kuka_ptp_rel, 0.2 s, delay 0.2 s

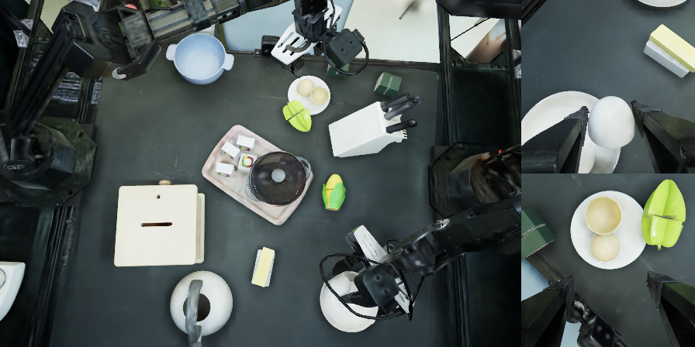R joints 25 48 -52 -13 85 67, -222 83 119, 14 22 -97, 76 -65 -4, 54. L joints 34 -8 55 -7 -7 6, 217 156 96, 43 -63 -65, -82 -57 1, 34. Camera 162 7 754, -22 -1 -97, -6 100 0

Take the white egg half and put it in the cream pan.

R: PTP_REL {A1 -0.14, A2 -0.10, A3 1.81, A4 -0.06, A5 -1.76, A6 0.25}
R: GRIP(54.4)
L: PTP_REL {A1 -0.29, A2 4.58, A3 0.84, A4 -2.92, A5 -5.28, A6 2.83}
L: GRIP(23.6)
